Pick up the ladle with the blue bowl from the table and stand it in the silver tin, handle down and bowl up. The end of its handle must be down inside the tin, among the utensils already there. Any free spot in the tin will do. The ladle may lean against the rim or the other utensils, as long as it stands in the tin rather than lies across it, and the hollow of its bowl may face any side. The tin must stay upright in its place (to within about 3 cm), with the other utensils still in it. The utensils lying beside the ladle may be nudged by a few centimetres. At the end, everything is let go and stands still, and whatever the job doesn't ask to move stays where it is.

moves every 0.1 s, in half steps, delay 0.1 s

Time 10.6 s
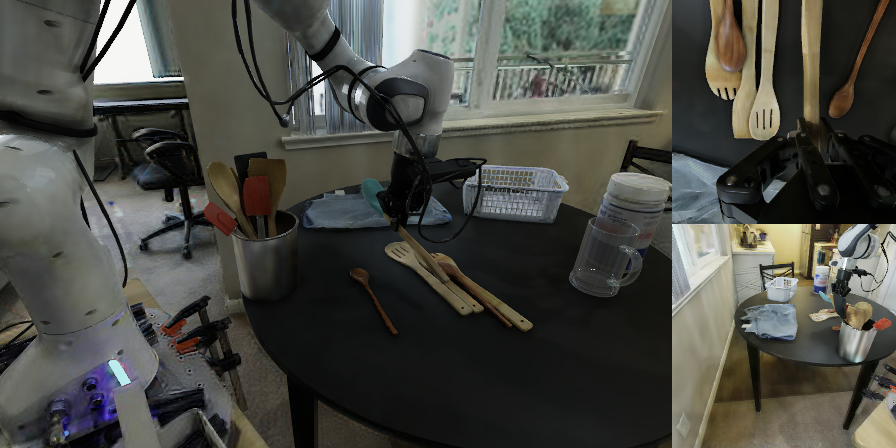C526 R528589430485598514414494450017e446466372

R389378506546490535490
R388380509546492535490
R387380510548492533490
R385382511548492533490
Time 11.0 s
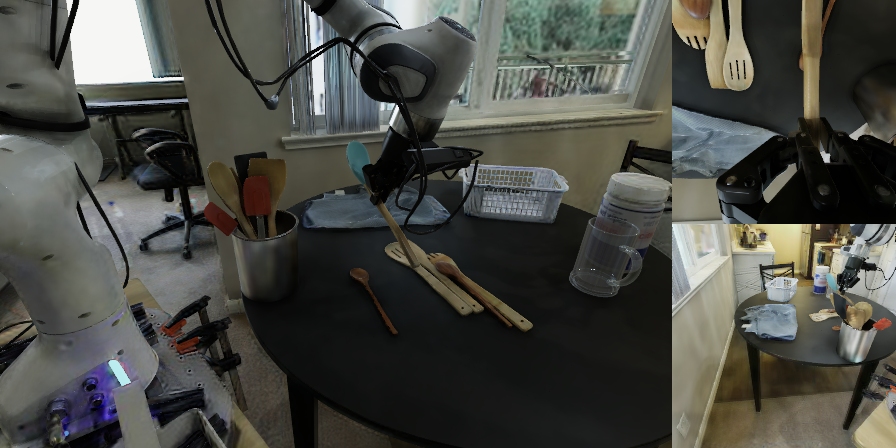C526 R516573431468589534416490446017e439461366

R384382510549492532490
R382386511549492532490
R382386511551492531490
R380390511551494531490
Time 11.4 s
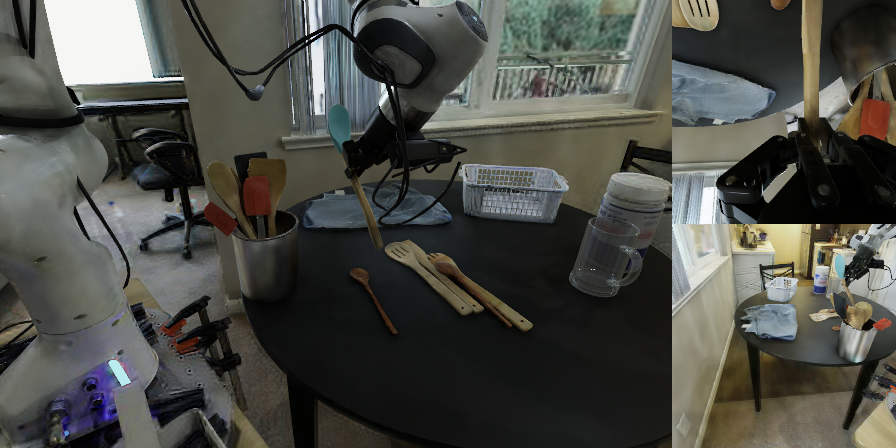C526 R500556432451570552421488440017e431458363

R378392509551494531490
R374398510551494531490
R371402510551496531490
R387422510543498524490
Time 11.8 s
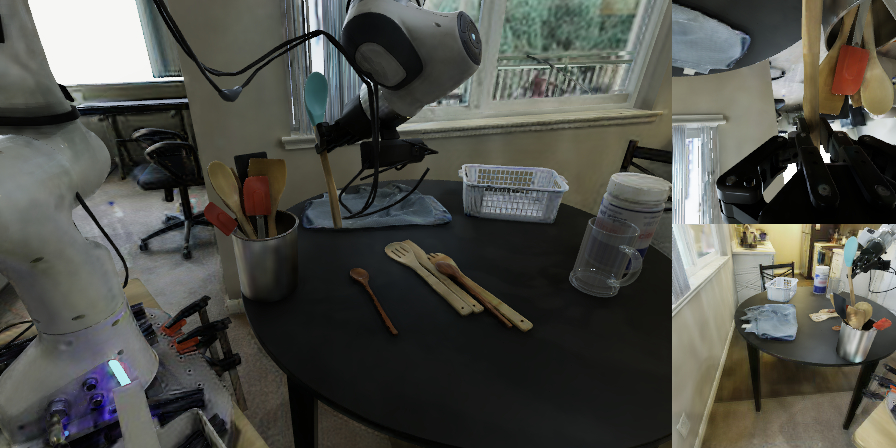C526 R486546433440550562424488436017e426456361

R407442506534500516490
R427454505527500511490
R440460505522500508490
R451462506521500506490
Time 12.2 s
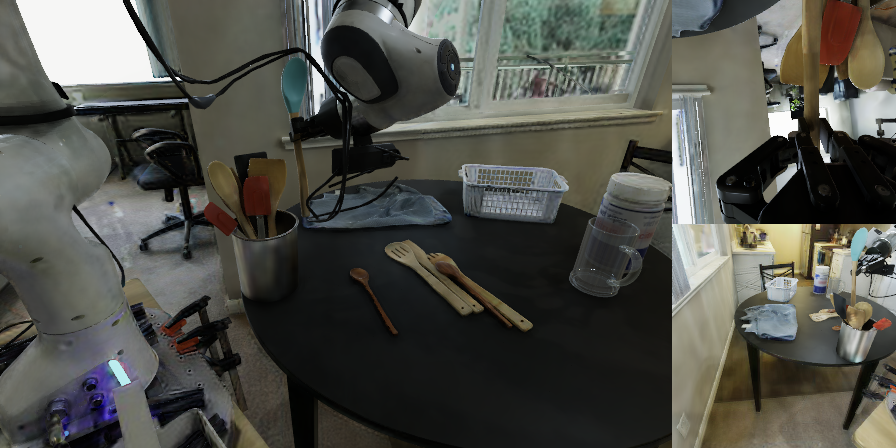C526 R476542433436538566426489434017e422455360

R458464506518502503490
R461464506517502505490
R461464506517502505490
R461464506517502505490
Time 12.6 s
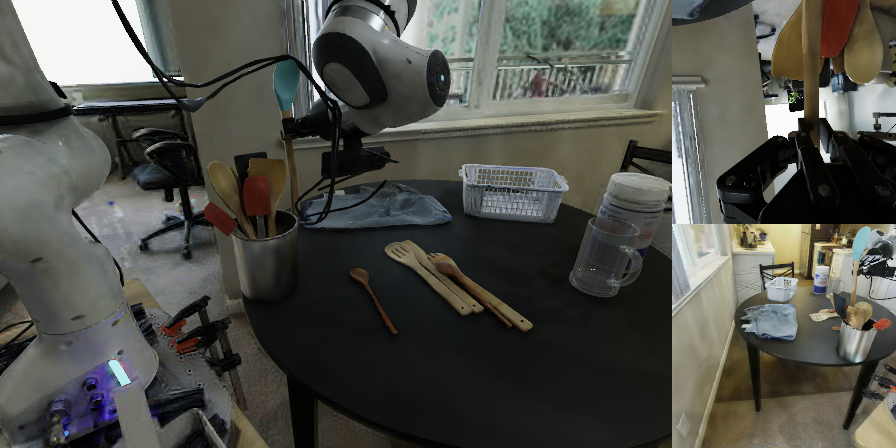C526 R472541433434534567426489434017e421455360

R465466505515502503490
R473468504514502501490
R477468503513502500490
R481470505513502500490
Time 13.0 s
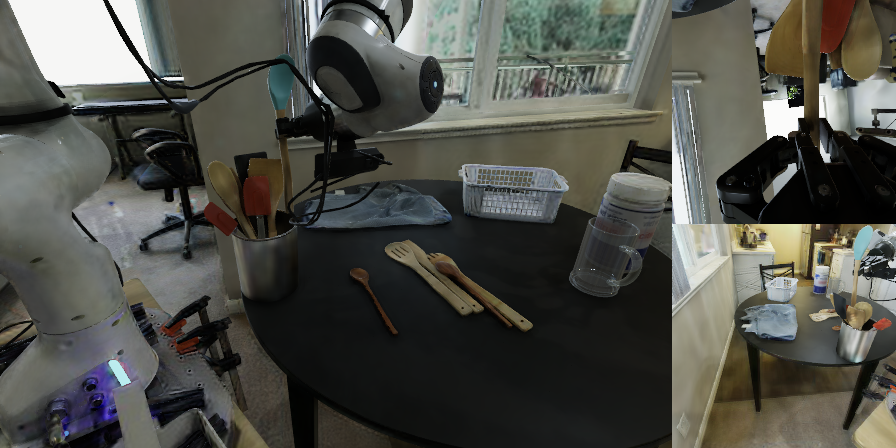C526 R470540433434533568426489433017e419454360

R481470505513502500490
R482470507513502500490
R485476504510502500490
R488484502
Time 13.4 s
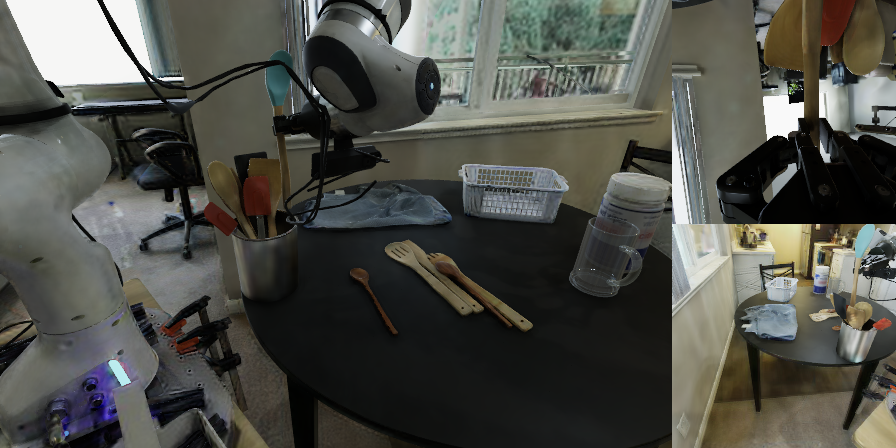C526 R469538434435529570426492434017e418454359

R493492501
R497498503
hold
R501502504
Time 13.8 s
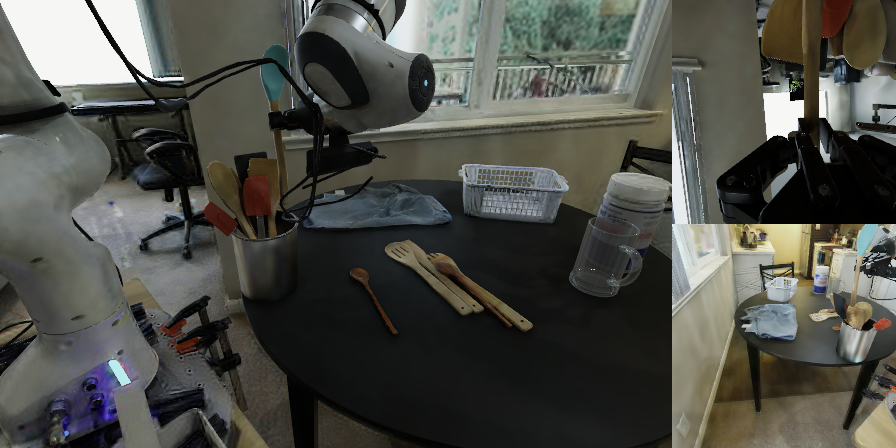C526 R468536434435529571425494434017e416454359

R503504503
R504504502
R506504501
R506504501
R504504502
R504504502
R504504502
R504502502
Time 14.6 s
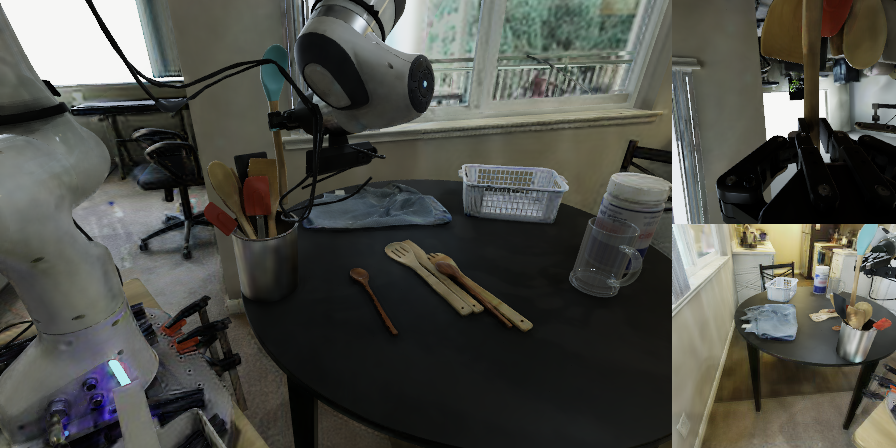C526 R468537434435528570425493434017e416454359

R504500502
R504500502
R504498502
R504498502
R504500502
hold
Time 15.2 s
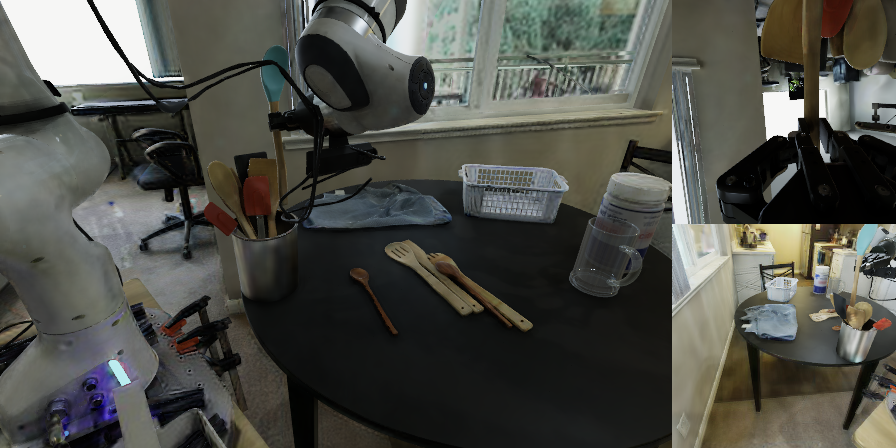C526 R468537434435528570425493434017e416454359

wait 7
R500516490
R500534482
R499562477
R497586474
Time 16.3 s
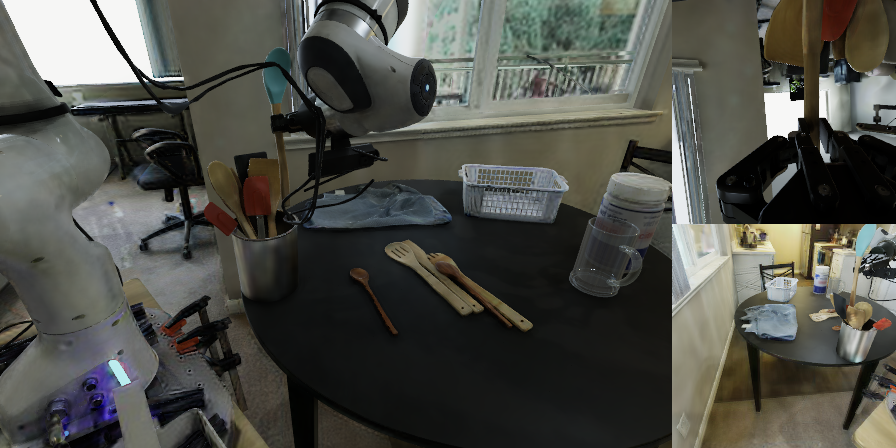C526 R469541433436529571425493434017e420455359

R494596477
R491602476
R491604476
R491600476
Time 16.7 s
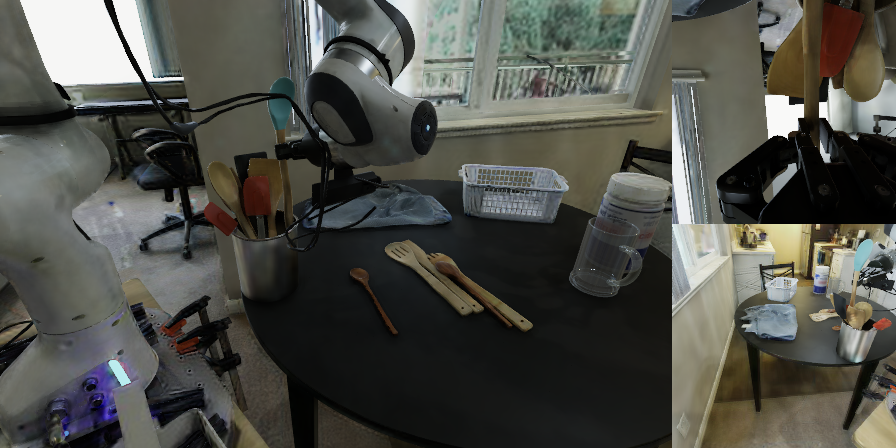C526 R470555431436529571425493435017e428457360

R491596476
R491588479
R489578480
R490566482
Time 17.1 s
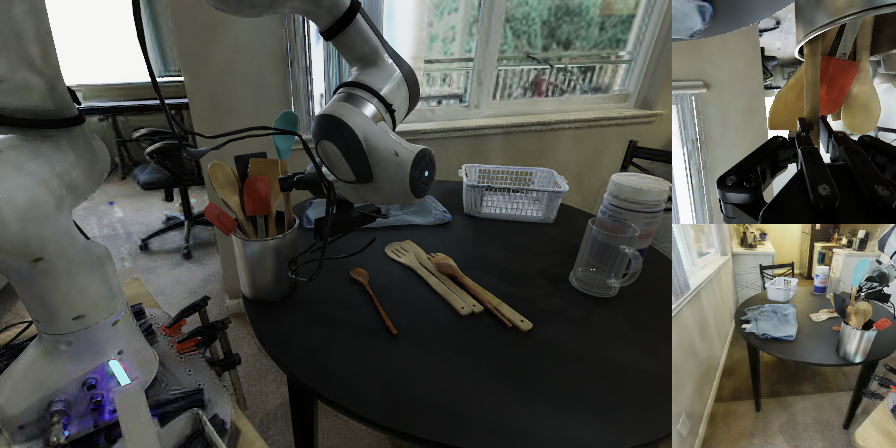C526 R470568430436528571424493435017e437460361

R490546485
R490536485
R491530486
R494526487
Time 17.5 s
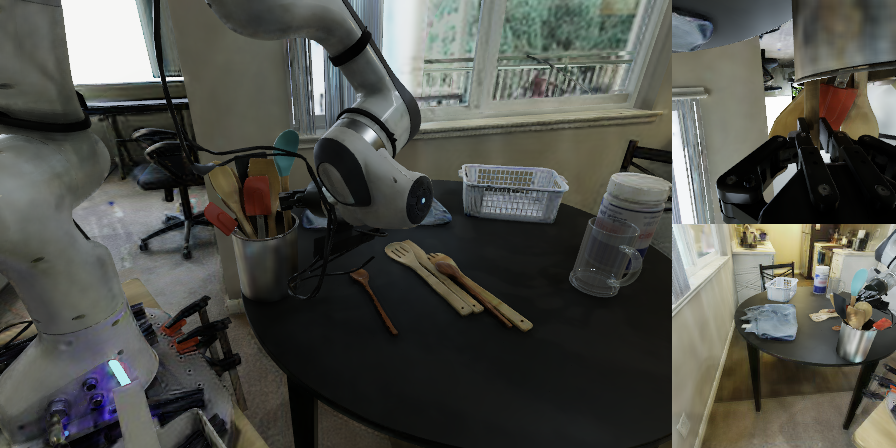C526 R470574429436528572424493435017e442462361

R494524487
R494518487
R494518487
R494518487
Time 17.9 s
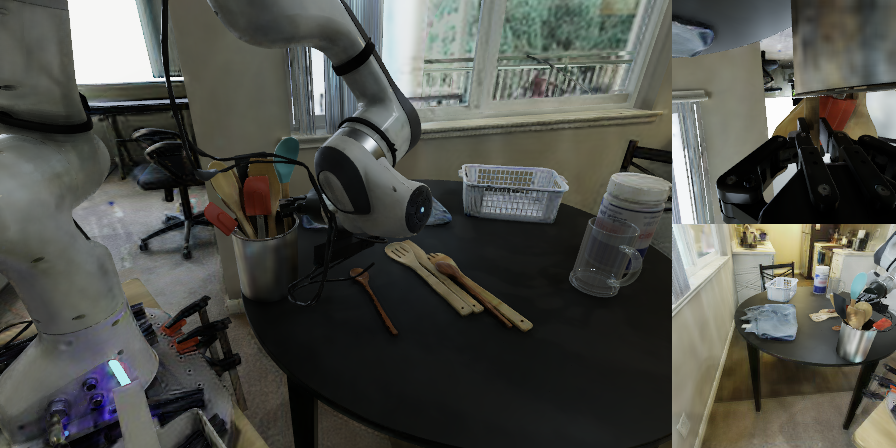C526 R470577429436528572424493435017e444463362

R493516488
R494514489
R494512489
R494508489
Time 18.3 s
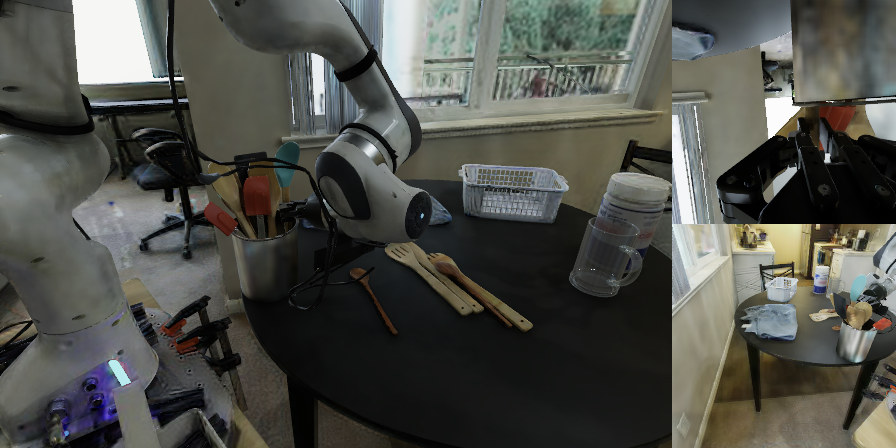C526 R470579428436528572424493435017e445464362

R494504489
R494502489
R493502488
R492500491
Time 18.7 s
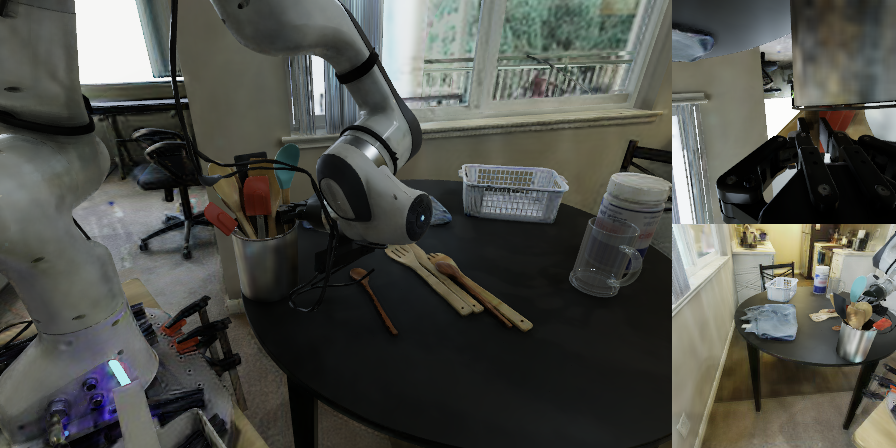C526 R470579428436529571425493434017e446464362

R495498494
R496498498
R496496498
R497496500
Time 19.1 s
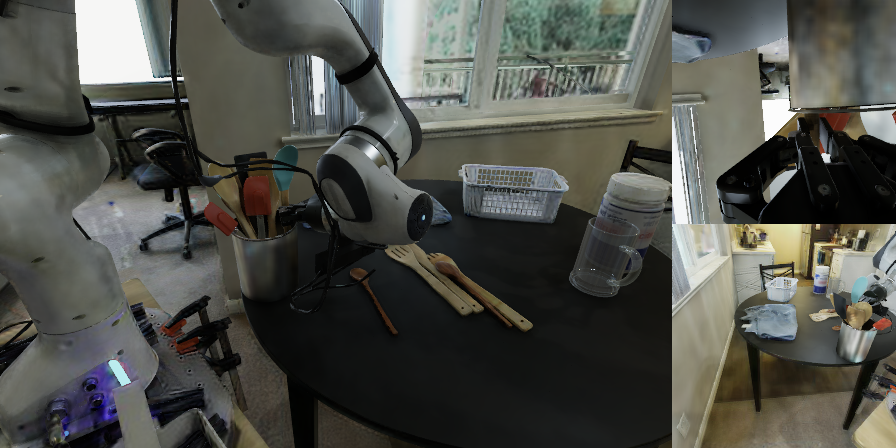C526 R469580427435529570425493434017e446464362

R497496500
R497496500
R497496500
R497496500
R497496500
R497496500
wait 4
R500498500500500500522
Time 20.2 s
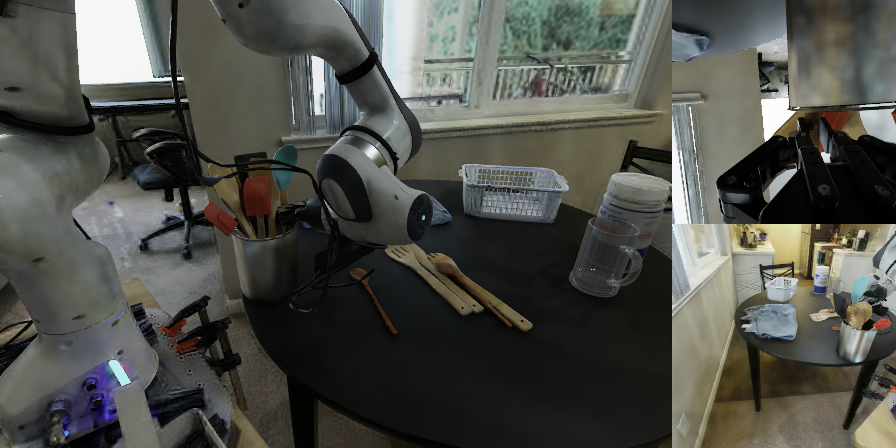C526 R469579427435528570426493434017e446464362

R500498500500500500522
R500500500500500500522
R500500500499500498512
hold
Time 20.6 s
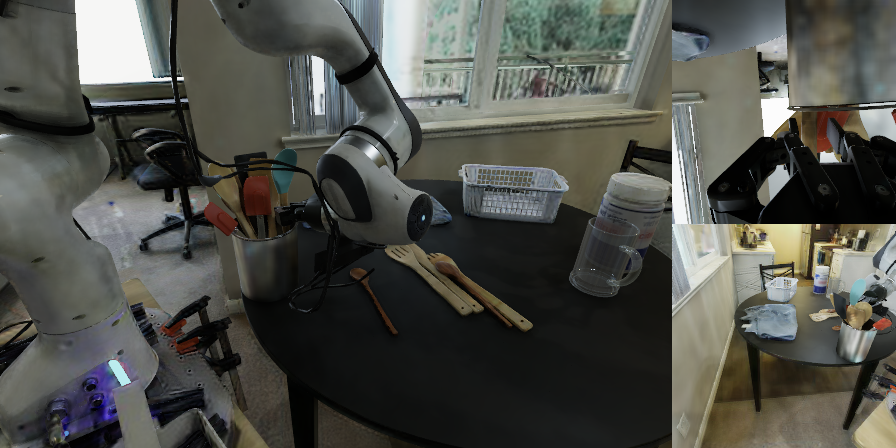C526 R469579427435528570426493433040e446464362

hold
hold
hold
hold
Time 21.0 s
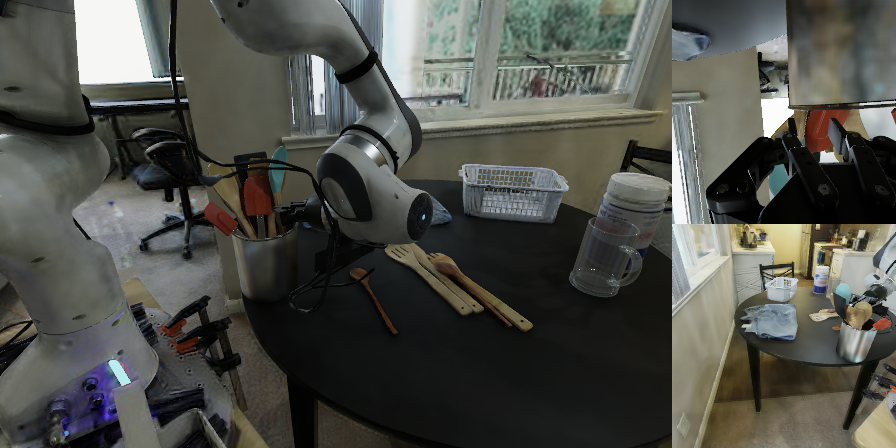C526 R469579427435528570426494433039e445464362

hold
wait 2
R510494487
R523484474
R545464453
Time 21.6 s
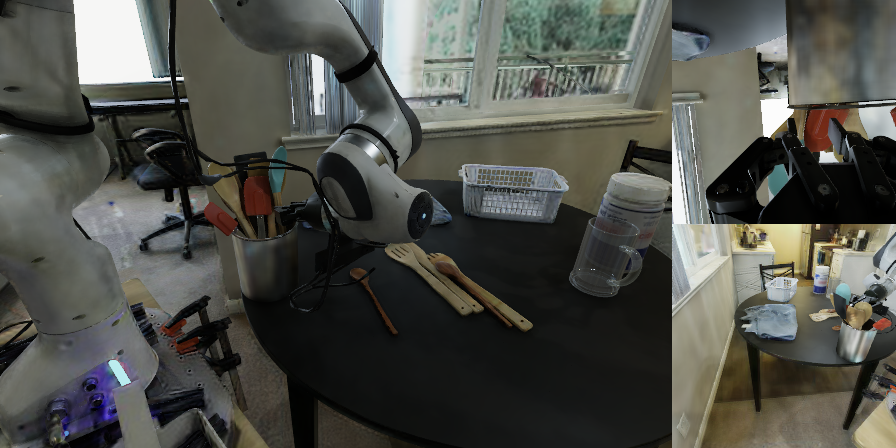C526 R470579426435529570426494433039e445463361

R562446439
R571434435
R573430435
R551450455499500506500
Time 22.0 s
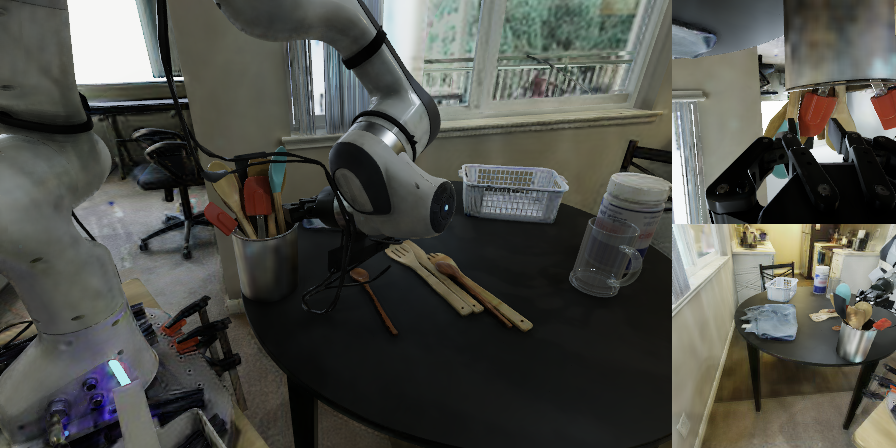C526 R477572417435531570426495433039e443462359

R532470476499500506500
R516486492499500508500
R509492498499498508500
R507494499499498508500
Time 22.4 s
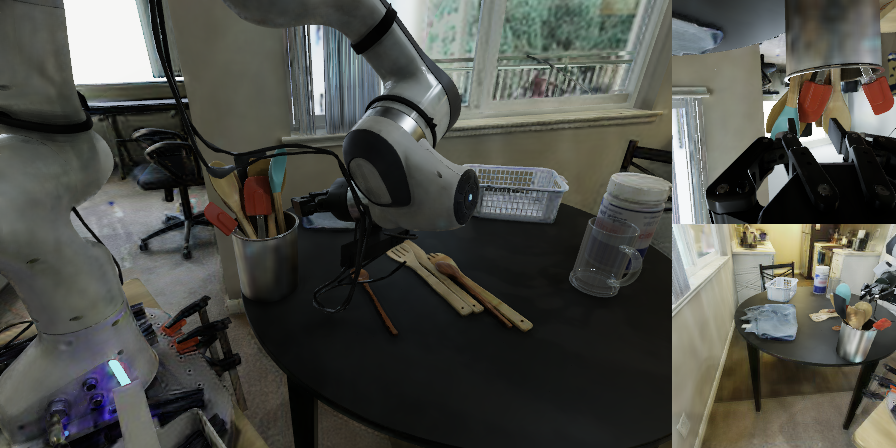C526 R480568414436531570425495434039e443462358

R509494498501500507500
R510496500
R510500500
R507502499
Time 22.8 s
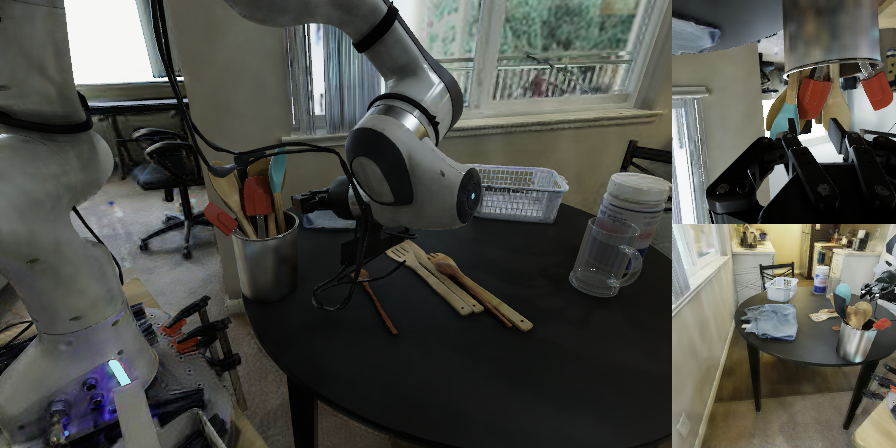C526 R481567414435530570425493434039e443462357

R506504501
hold
hold
hold
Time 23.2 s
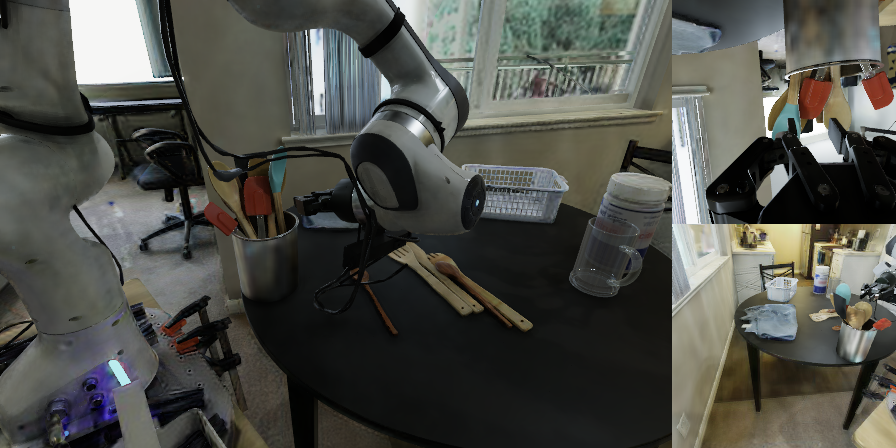C526 R482568414435528570426493434039e445463357

hold
hold
hold
hold
